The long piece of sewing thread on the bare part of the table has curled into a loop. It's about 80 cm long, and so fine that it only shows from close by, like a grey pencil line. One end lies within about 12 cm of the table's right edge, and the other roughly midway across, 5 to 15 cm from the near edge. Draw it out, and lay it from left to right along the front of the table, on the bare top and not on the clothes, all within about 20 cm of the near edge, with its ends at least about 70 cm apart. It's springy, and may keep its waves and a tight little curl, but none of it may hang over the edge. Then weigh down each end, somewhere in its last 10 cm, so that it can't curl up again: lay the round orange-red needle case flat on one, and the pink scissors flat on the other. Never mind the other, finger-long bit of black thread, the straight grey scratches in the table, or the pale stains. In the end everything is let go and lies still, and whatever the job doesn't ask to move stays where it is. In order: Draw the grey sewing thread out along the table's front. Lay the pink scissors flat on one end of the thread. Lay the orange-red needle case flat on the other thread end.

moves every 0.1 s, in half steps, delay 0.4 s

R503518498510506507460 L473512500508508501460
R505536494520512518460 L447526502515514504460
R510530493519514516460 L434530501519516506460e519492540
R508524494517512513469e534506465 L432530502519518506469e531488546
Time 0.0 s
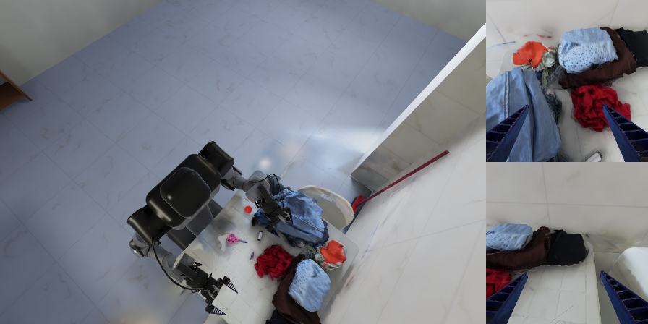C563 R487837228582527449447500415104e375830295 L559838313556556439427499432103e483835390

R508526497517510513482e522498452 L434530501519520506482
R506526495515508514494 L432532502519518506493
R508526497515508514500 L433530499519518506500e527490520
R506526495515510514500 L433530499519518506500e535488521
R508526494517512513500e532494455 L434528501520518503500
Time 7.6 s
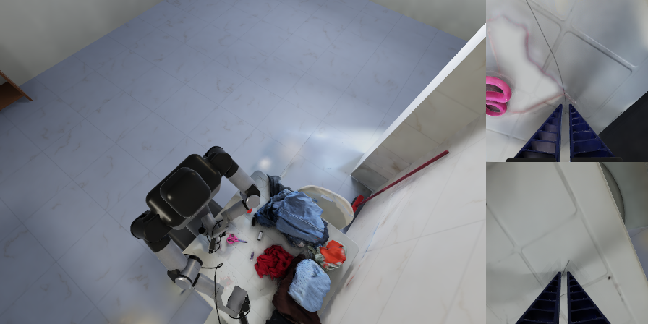C563 R494901222507598482407500463011e438808262 L458903321500600500401500516011e509816354

R496506505
R496506505
R496506505
R496506505
R496506505
R496506505
R496506505
R496506505
R496506505
R496506505
R496504505 L500502500
R496502505 L500500500
R496502505
R497502502
hold
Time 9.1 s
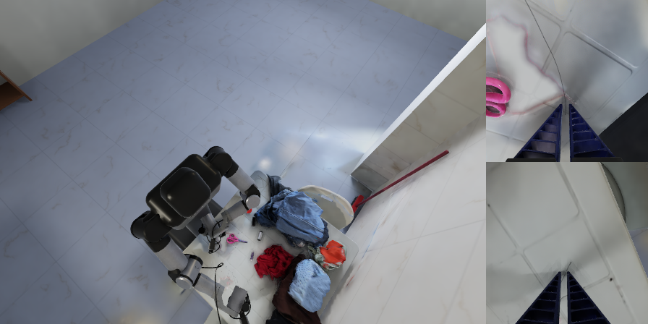C563 R494901222508598482407500462011e439807262 L458904321500600500401500516011e509816354

hold
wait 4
R498502501500502500489 L500500500500500500489
R498502501500502500489 L500500500500500500489
hold
R502502503
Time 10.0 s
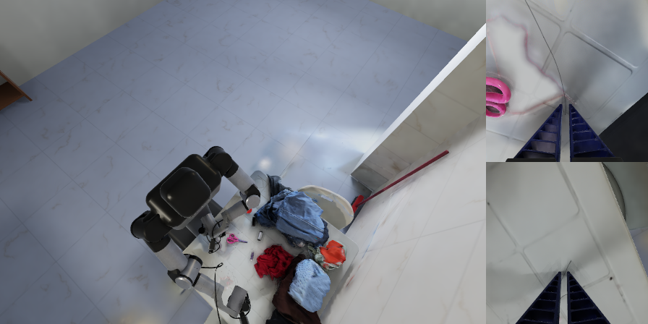C563 R494901222508598482407500462010e438808262 L458904321500600500401500516011e509816354

R502502503
R502502503
R502502503
R502502503
R502502503
R502502503
R502502503
R502502503
R502502503
R502502503
R502502503
R502502503
R502502503
R502502503
R502502503
R487492512503504500499 L506492508500504500500
R470484524506510501499 L512486516500506500500
R466486522506512501499 L516486518500508500500
R474490522504512499499 L512490516500506500500
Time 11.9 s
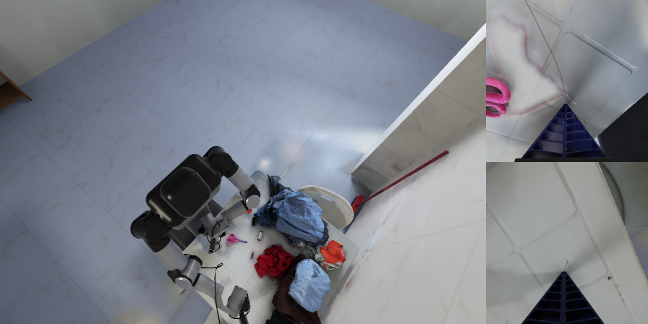C563 R494901222507598482407500463001e437808262 L458904321500600500401500516000e509816354

R476494518504510499499 L511494515500504500500
R481494514503508498499 L508496511500504500500
R489494508 L506496505
R492496506502504499499 L505496504497504500500
R494496505 L505498504
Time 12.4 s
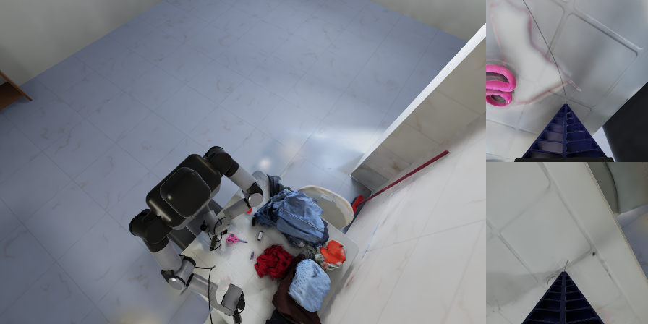C563 R485900228503599487404499472001e429814261 L461902325500600500402500520000e512814356

R494496505500504500499 L504498505
R494496505502504499499 L502498503500502500500
R495494504 L502498503
R494494502499504498499 L505498504500504500500
R497496502 L505498504
